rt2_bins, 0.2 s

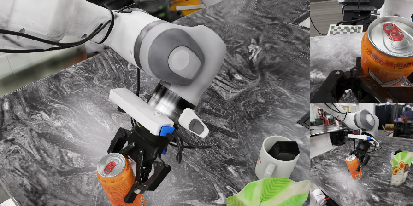R 278 -91 117, -72 -7 -69, -4 100 -6, 67. Camera 112 -432 650, 46 61 -65, 80 -60 0

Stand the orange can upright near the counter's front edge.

0 125 122 112 127 136 130 180
